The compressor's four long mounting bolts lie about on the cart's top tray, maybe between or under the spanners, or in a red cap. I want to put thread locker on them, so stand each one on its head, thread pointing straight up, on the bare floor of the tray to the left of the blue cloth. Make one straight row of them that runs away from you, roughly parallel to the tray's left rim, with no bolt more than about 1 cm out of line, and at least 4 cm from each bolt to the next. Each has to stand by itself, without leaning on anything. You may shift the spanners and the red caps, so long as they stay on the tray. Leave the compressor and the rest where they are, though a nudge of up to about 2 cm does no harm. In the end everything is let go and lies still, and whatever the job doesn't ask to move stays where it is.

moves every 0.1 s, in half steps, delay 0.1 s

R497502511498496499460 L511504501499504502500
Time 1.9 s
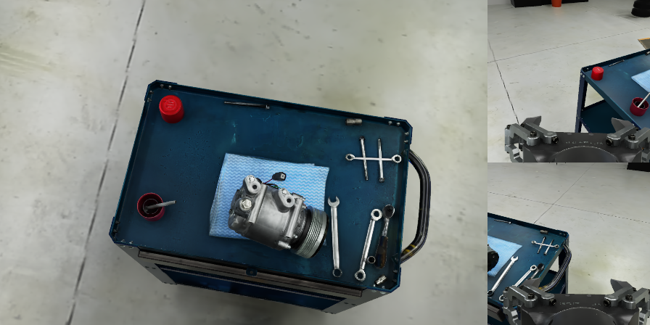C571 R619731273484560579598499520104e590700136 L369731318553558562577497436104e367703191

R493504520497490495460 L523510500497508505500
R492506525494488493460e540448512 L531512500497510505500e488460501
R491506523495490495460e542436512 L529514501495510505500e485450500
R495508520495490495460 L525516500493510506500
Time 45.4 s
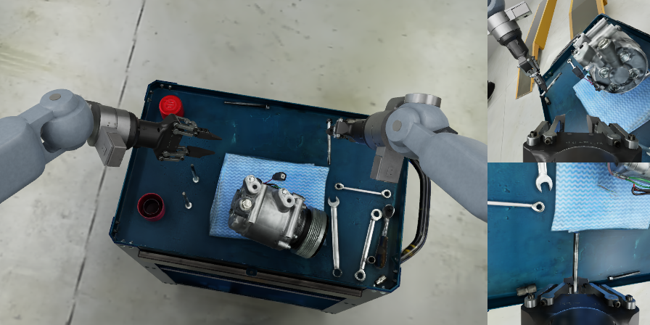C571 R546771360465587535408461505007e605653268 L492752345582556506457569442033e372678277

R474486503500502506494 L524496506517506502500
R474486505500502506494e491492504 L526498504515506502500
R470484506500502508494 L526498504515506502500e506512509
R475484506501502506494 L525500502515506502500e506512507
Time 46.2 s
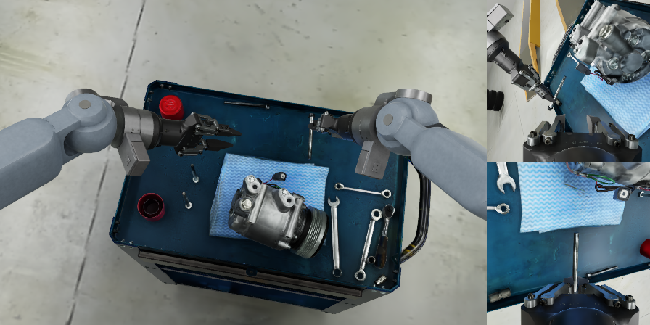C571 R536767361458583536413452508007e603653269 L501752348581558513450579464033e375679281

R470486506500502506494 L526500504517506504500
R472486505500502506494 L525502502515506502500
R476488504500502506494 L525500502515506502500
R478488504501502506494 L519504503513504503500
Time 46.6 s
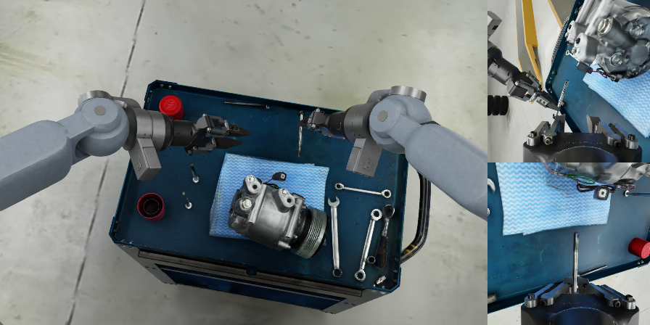C571 R531765362454582536415448510007e603653270 L505752349580558518447581476033e377680283

R478488504501502506494 L521502501513506501500
R480490501500502506494 L517502502511504501500
R482490503 L515502502509502502500
R483490504501500504494 L516502500509504502500
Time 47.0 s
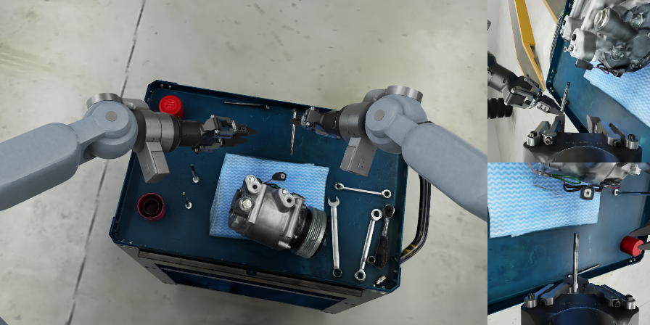C571 R527763362452580536417445511007e602653270 L508753350579557520445582484033e378680285

R484490504501500504494 L514502498508504500500
R486492503499502504494 L513502501506502500500
R486492503 L510502499506502500500
R489492505500502502494 L512500499506504500500
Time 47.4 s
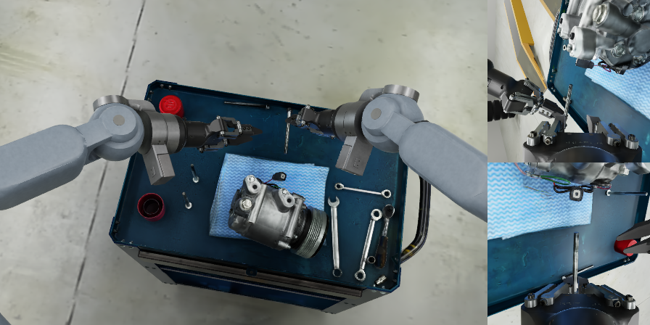C571 R524762362450579536419443512007e602653271 L511753351579557522444582490033e379680286

R493494504 L508502500
R492494502501500504494 L508502500504502501500
R490494501 L507502502507502502500
R490492502 L510502499506502500500
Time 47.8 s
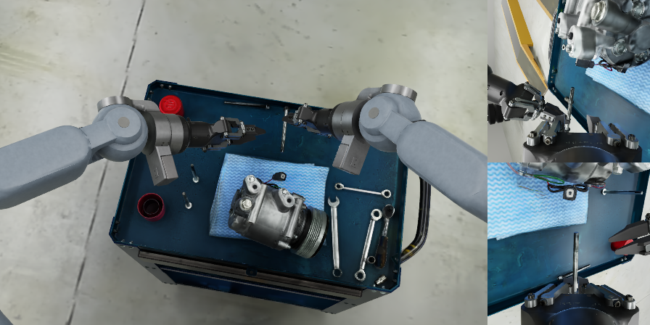C571 R523762363449578536420442512007e602654271 L512753351579557523443582494033e380680287

R491492504500502502494 L510502499506502500500
R488492503 L510504499
R488492503501500504494 L510502499504502501500
R488492501 L508502500506502500500
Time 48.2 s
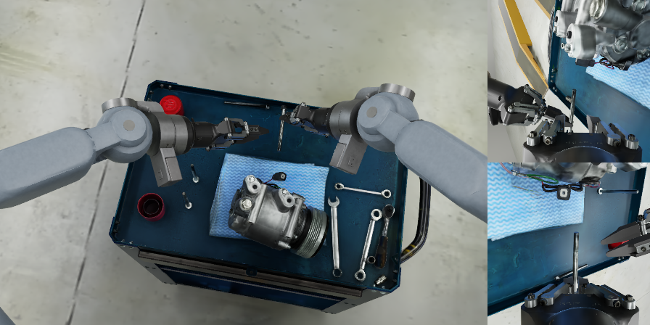C571 R521761363448577537421441513007e601654271 L514754352579556524442582498033e381680288

R490494502499502502494 L508502500506502500500e508492506
R493492504 L509504496e508490508
R495494503 L506498499
R499496504 L502498501
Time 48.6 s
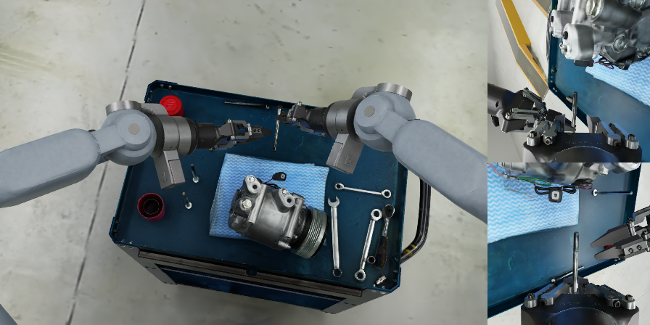C571 R519760363447577536421440514007e601654272 L515754351579556525442581501033e382680289

R499496504 L502498500
R499496504
R500496502
R500496502
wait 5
L511506503
L520512505
L522518505
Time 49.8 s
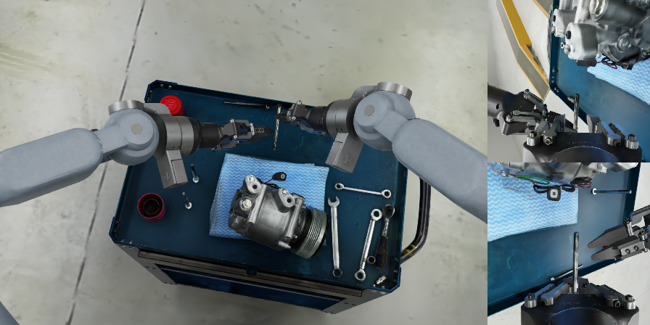C571 R519760363448577537421440514007e601654272 L518755352579556525442582501033e384680291

L518520508500500500485
L520518507500500500485
L519518510500500500489
L512512505498500500479
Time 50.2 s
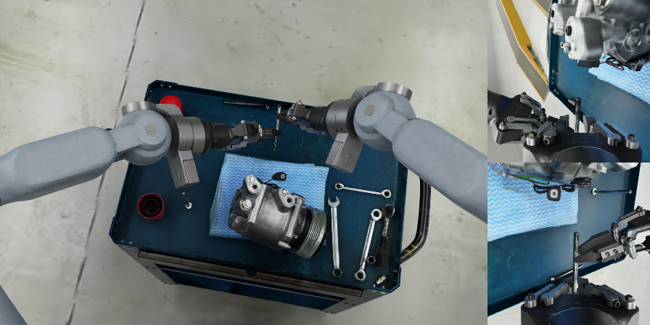C571 R519760363448577537421440514007e601654272 L522758353580555524443582502019e387681294

L501506504498500500481
L499502502500500500490
L500500502500500500495
R500502500500500502515 L500500502500500500495e505488503
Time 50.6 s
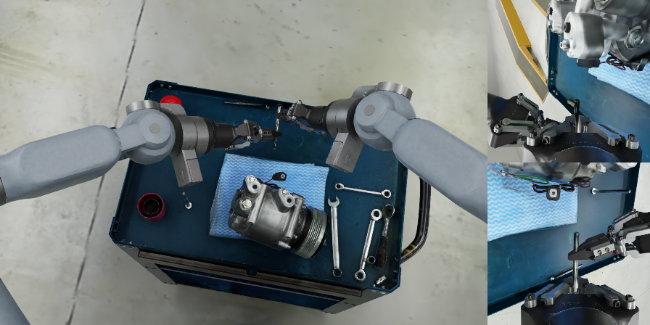C571 R519759363447577537421440514007e601654271 L522759353579556524442582501007e388681295

R500502498500500502515 L500502502500500500495e505488505
R505494495500500500513
R512484491
R515480492 L485498500489496497495
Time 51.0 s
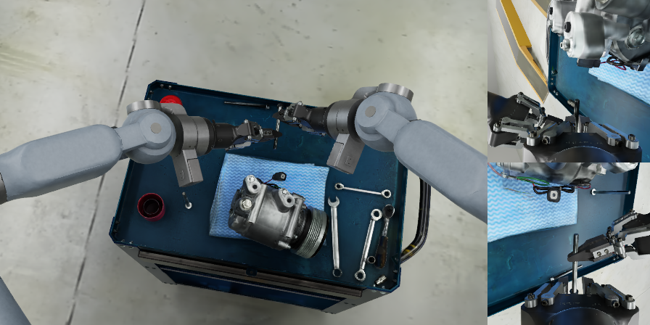C571 R520758363447576537422439514021e602653270 L523758353580556524442582501007e388680295

R515484492 L475496498478492495495
R510486491 L470496504478490495495
R513486493 L474492503480490495495
R514484490 L471496501478490495495
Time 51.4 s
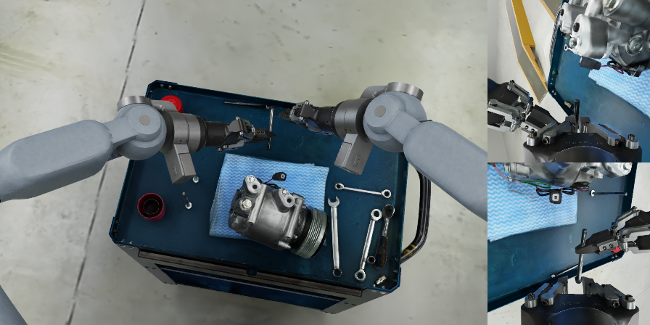C571 R522755361447576537422439514021e604651267 L518758352580556520446583485007e386680293

R515486492 L472496503478492495495
R515486492 L472496505478492495495
R515486492 L470496506478490493495
R516486492 L470498506478490495495
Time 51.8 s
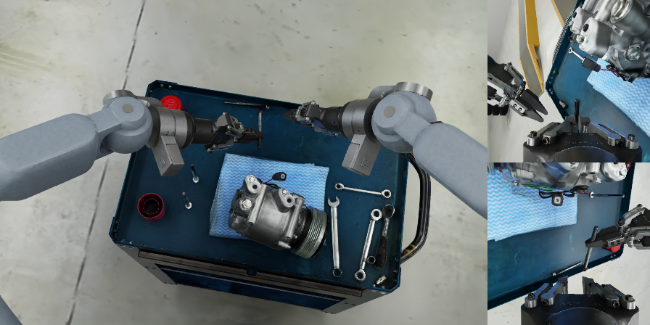C571 R525752360447576537422439514021e606649265 L513757352582556515451581467007e384680291

R515486492 L470500504478490495495
R516486492 L472500503478490493495
R515488494 L470502504478490495495
R517488494 L470506504476490496495
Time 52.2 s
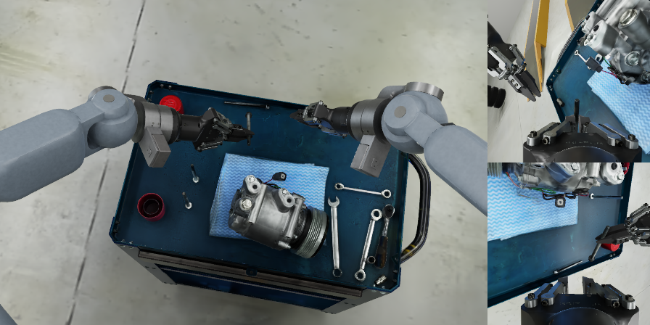C571 R528749358447576537422439514021e608648262 L507757352583555511457576451007e381680289

R516488492 L469506502476490496495
R516488492 L470506504478492495495
R516488492 L469508502478492495495
R519486493 L468510504476490496495
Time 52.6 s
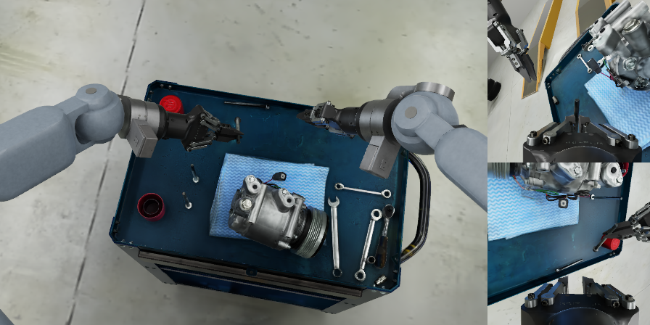C571 R531746357447576537422439514021e610647259 L502757352585553507463568436007e380680287

R517488494 L470510504476490496495
R517488494 L470508504478490495495
R516488492 L470510504476490496495
R517488494 L470512504476490496495
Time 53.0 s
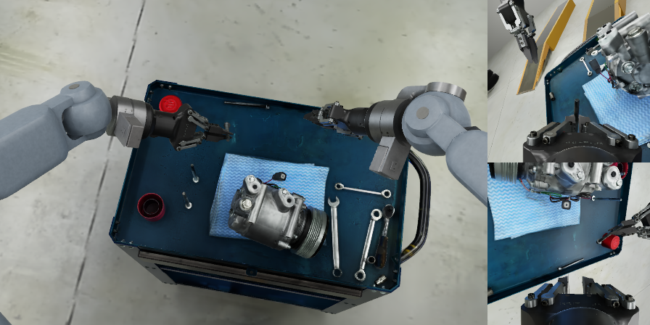C571 R535744355447576537422439514021e612646256 L496758353586551503470556423007e379681286

R516494496 L472512503478490495495
R514498498 L470514504476490496495
R512498499 L470514504476490496495
R509498502 L472516505478490495495
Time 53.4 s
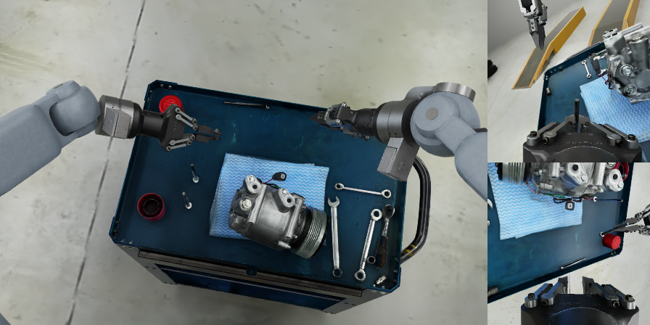C571 R537743355447577537422440514021e613646254 L491760353588548501477543413007e379683286

R504500501e494488500 L472518503476490496495
R502500501e492486502 L472520503476490496495
L476520504479490497494
L478524504479492497495
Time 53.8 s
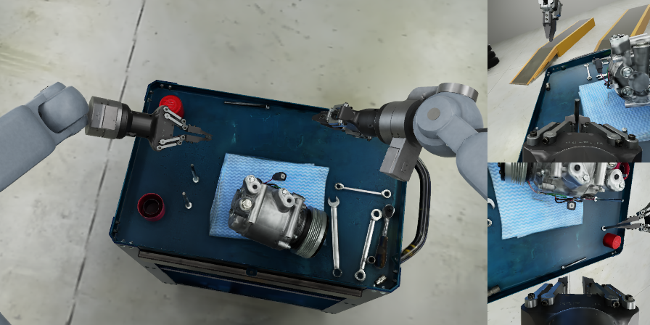C571 R537743354447577537422440514021e612644254 L486763353590544499485529405007e379684285

L482522503479492497495
L486518503487494497494
L490516502487494497494e509494510
L492518500485494498494e512494514
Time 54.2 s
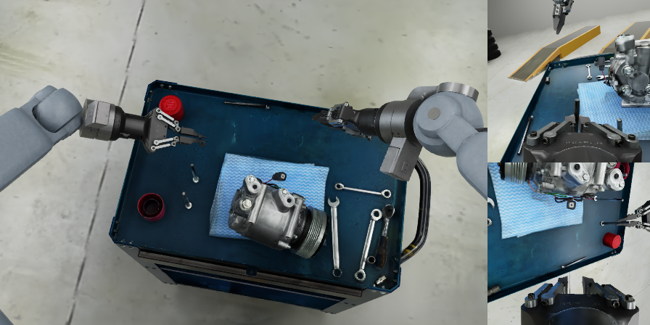C571 R538743355447577537422439514021e612644254 L483766353591541498490517402007e380686286

L490518502487494499494
L493514504487494497494
Re492488502 L494516500487496499494
Re490486502 L496512501494498500494
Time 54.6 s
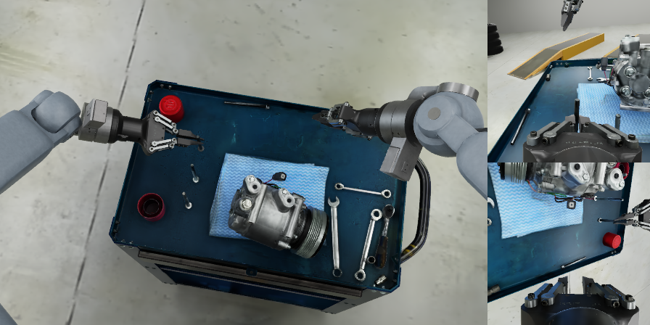C571 R538743355447576537422439514021e612644254 L482769353592539497493508401007e381687288

L499508504496496499507
L500510502494496500500e512492514
L499512502494498500500e514490515
L497512503494498500500
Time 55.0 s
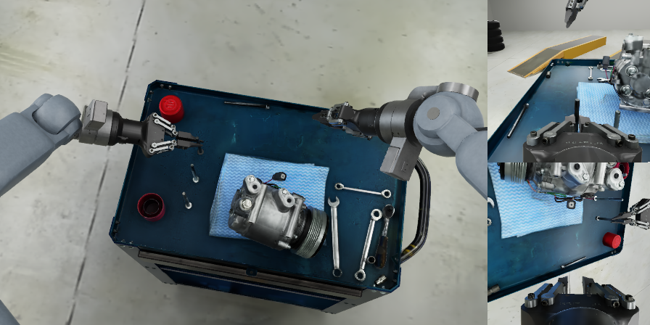C571 R538743355447577537422439514021e611643255 L482771353592538496495504400007e382687289

L497510505494496500500
L498514500494498500500
L500512500496498499500
L499512502
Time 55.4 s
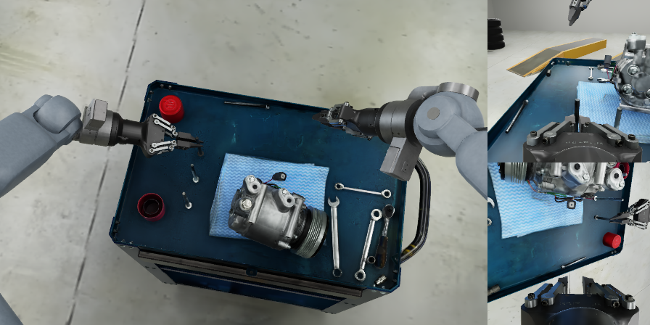C571 R538743355447577537422439514021e611642255 L481773353593537496496500400007e384687290

Re492488502 L499510502e511492512
Re490486502 L500510502e514490513
L499510502
L500508506
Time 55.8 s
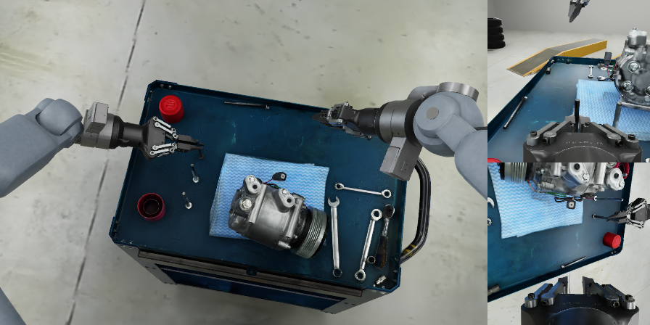C571 R538743355447577537422439514021e610641255 L481774353593537497496500400007e385687292

L499508504
L498506500
L498506499
L498506499
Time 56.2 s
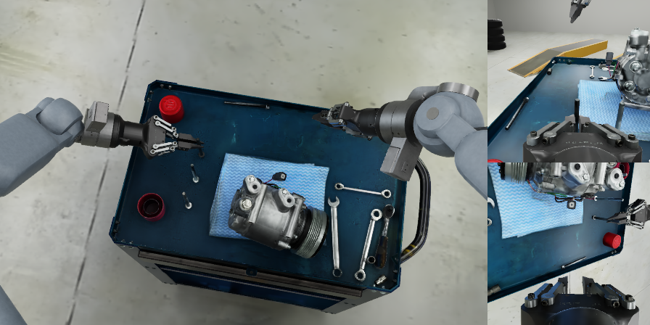C571 R538743355447577537422439514021e610641255 L482774354593537497497500400007e386687292

L498506499
L498506499
L498506499
L498506499
L498506499
L498506499
L498506499
L498506499
L498504499
L498504499499500502527
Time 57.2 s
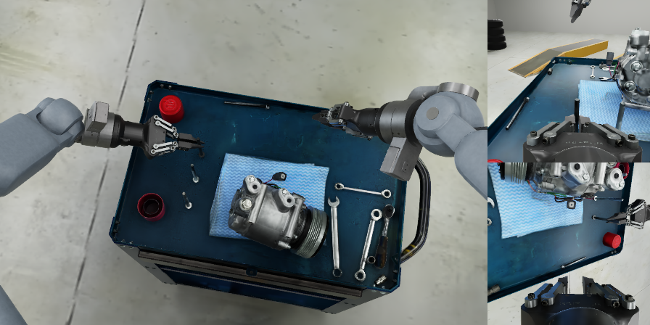C571 R538743355447577537422439514021e610641255 L482774354593537497497500400007e386687292

L498506499499500502527
L500496502500500498520
L503494503501500498506
hold
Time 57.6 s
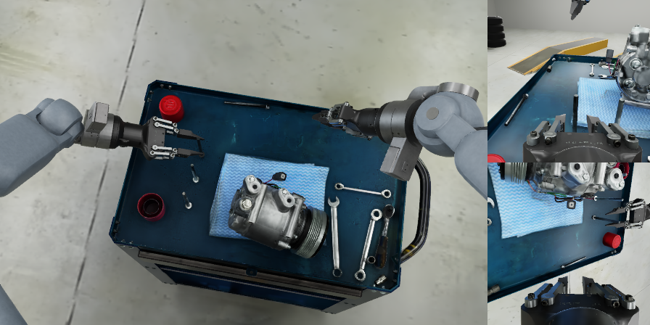C571 R538743355447577537422439514021e610641255 L481776354593537497497500400033e386687292

hold
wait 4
L485492500
L471482499
L461484510503498505500
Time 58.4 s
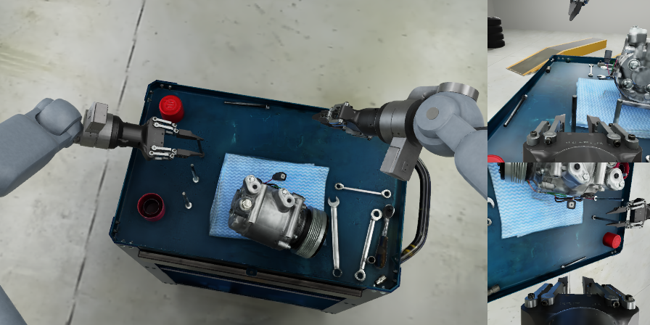C571 R538743355447577537422439514021e610641255 L479774353593537496496499400033e385687291

L463490516506498509500
L473498523507500513500
L480506534510498516500
L494506543512498515500
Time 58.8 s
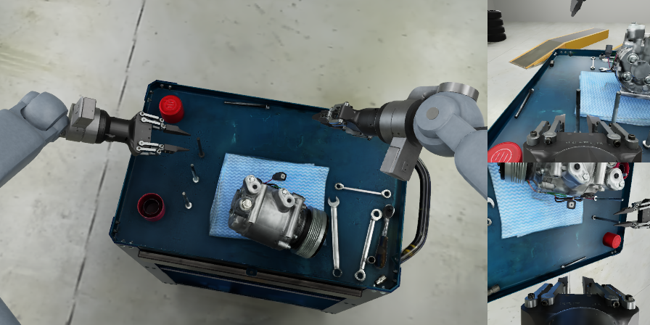C571 R538743355447577537422439514021e610641255 L473774357589545499497505400033e384683290

L506506540510498516500
L514506538510498516500
L519502534512500515500
L522506531510500516480
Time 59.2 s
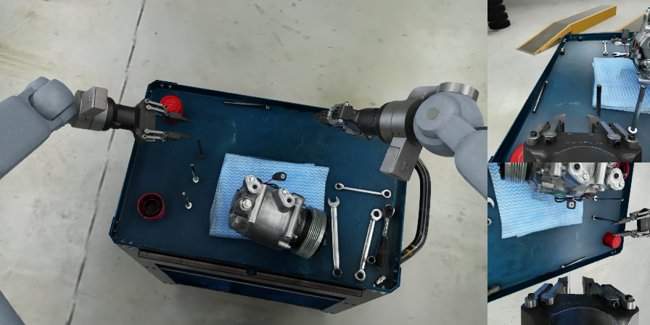C571 R538743355447577537422439514021e610641255 L475776365583555504497512401033e386680293

L525504533510498516480
L526504530510498516486
L527504526510500516500
L527506526512500515500
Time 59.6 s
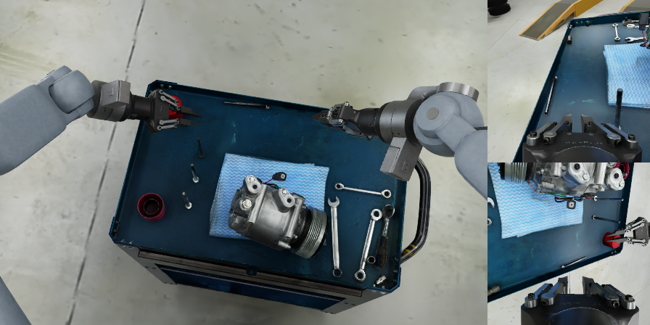C571 R538743355447577537422439514021e610641255 L481778371576564509496519402014e391677297

L528506528512500515500
L527508526510500516500
L527506526510500516500
L527508526510498516500
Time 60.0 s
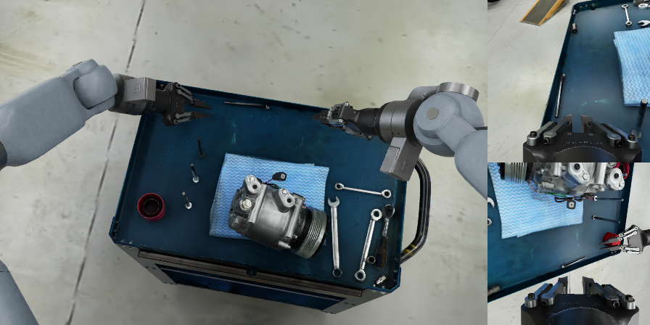C571 R538743355447577537422439514021e610641255 L486780377568572515494526404014e397674300

L527508526510498516500
L518504512506500509500
L514504513506500509500
L511508518507498511500
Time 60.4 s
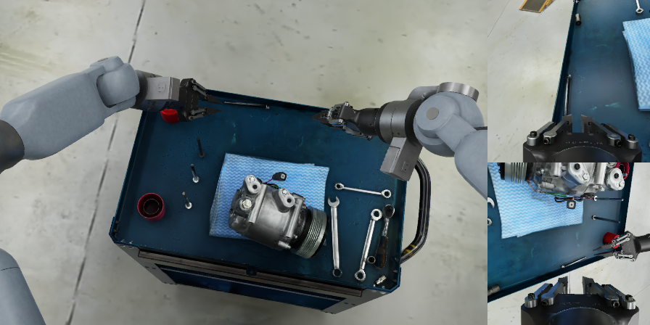C571 R538743355447577537422439514021e610641255 L490782380561577520493531405014e402672303

L520504515506500509500
L509502510505500505500
L504502509503500505500
L502504510504500507500
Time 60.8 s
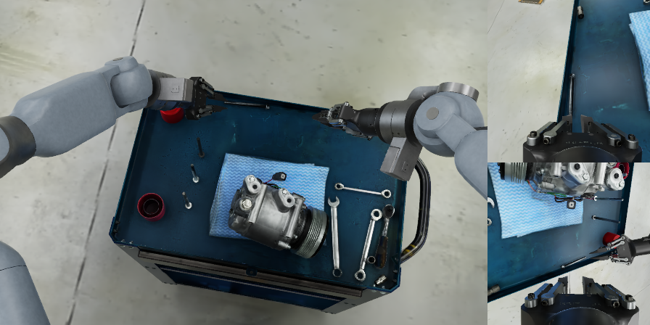C571 R538743355447577537422439514021e610641255 L493783382558579522491533406014e405672305

L507502511506500507500
L505504511505498505500
L506506509503500505500
L506506509503500505500
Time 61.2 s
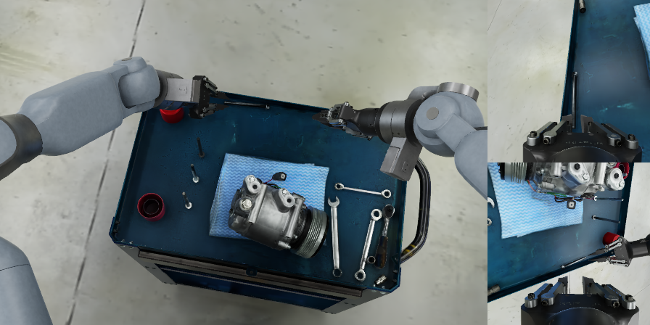C571 R538743355447577537422439514021e610641255 L495784384555580525489536407014e407671306

L502504508
L497502505
L495502503
L495502503
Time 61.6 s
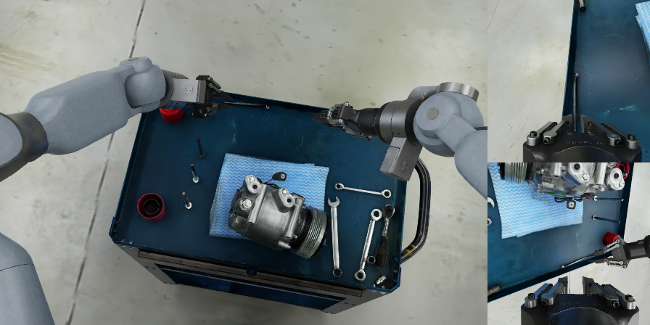C571 R538743355447577537422439514021e610641255 L496784384554580525489537408014e409671307

L495502503
hold
hold
hold
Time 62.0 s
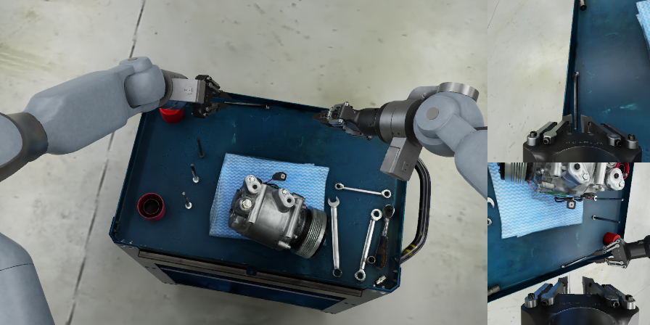C571 R538743355447577537422439514021e610641255 L496785385553581526489537408014e409671307

hold
L510506499
L518510499
L522514498
L519516503
L516516504
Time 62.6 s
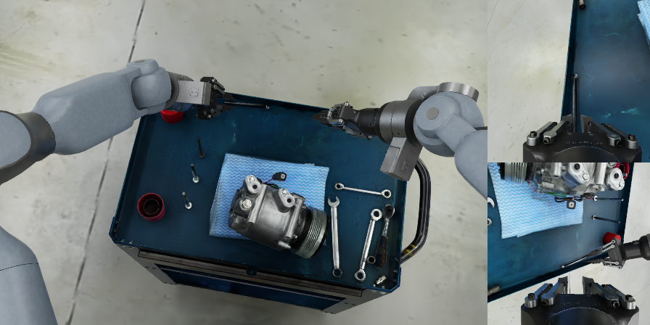C571 R538743355447577537422439514021e610641255 L499788385553581526489537408014e411673308

L514514505
L510512508
L512512505
L507506504500500500486
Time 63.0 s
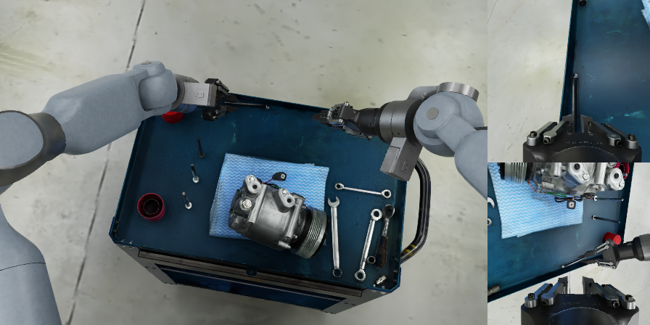C571 R538743355447577537422439514021e610641255 L501790386553581526489537408014e414675309

L504506499498500500486
L500504498498500500494
L500504498500500500495
L496488493500500500495
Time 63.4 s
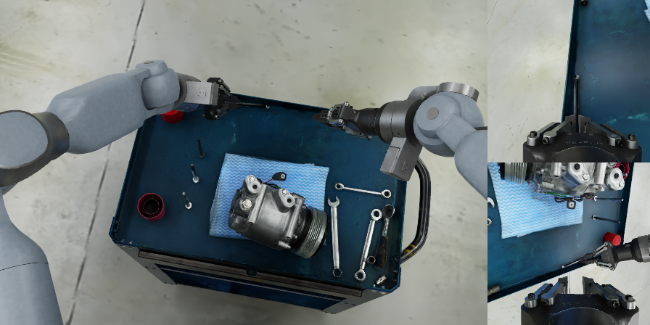C571 R538743355447577537422439514021e610641255 L501791386553581526489537408007e414675309

L492474485500500500495
L492460484
L494456485
L493468487513512501495
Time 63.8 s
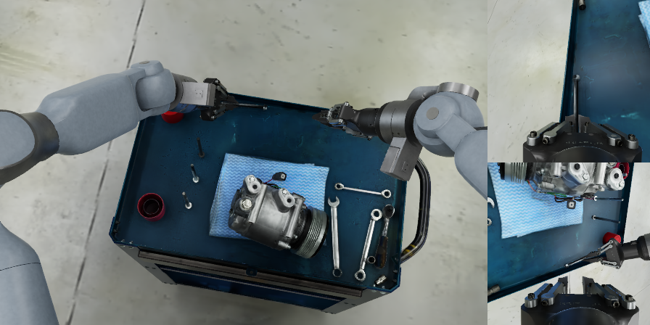C571 R538743355447577537422439514021e610641255 L499785384553581526490537408007e411672308

L489480490524524504495
L491488488526526506495
L492484492526526504495
L494484491526526504495
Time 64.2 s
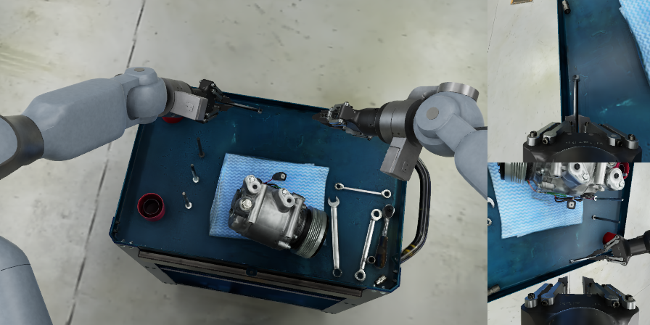C571 R538743355447577537422439514021e610641255 L497783382555578531472552420007e407668305

L490484494526524506495
L492484492526526504495
L492484492526526504495e476496488
L488488493526524506495e476498488
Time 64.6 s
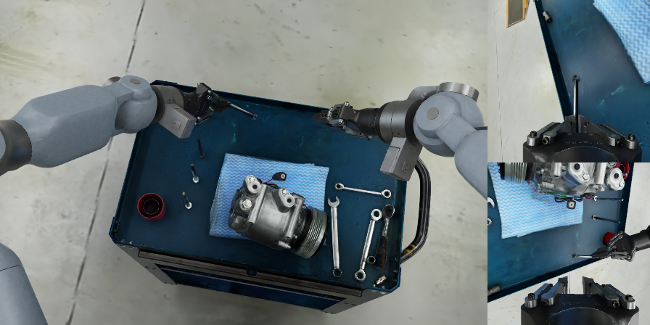C571 R538743355447577537422439514021e610641255 L494781381558574536455565439007e404666304

L494484491526526504495
L494484491526526504495
L489484497528524503495
L490486492528526505495
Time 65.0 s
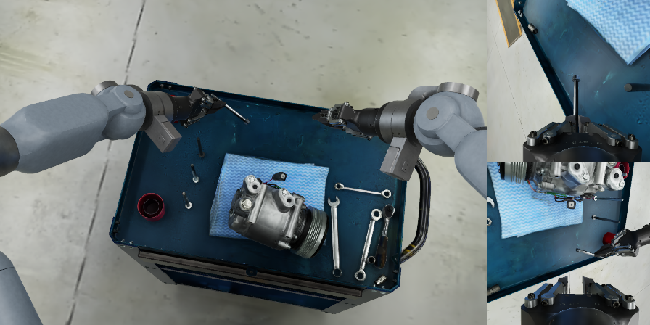C571 R538743355447577537422439514021e610641255 L492778380562568539443574463007e400665302

L490486492526526506495
L490484494526524504495
L488484495526524504495
L488488495526524506495
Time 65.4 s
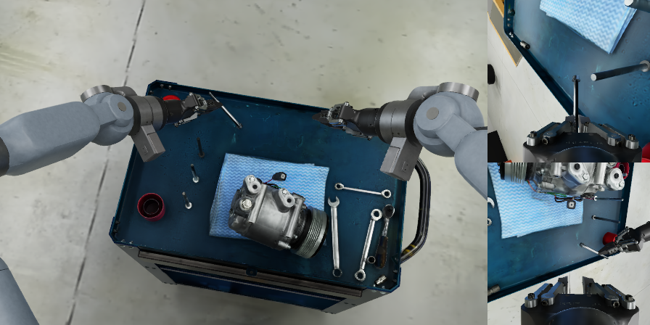C571 R538743355447577537422439514021e610641255 L490776378567563539435576490007e398664300

L489486497528526505495
L488484495528526505495
L484484500528524505495
L485484500528524505495
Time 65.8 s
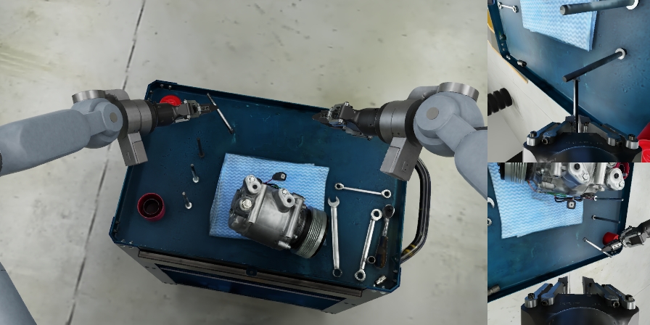C571 R538743355447577537422439514021e610641255 L488774376573558538433572519007e397664299

L485486500526522506495
L487484499526524506495e488504493
L487484499528524505495e488504493
L486486502528522503495
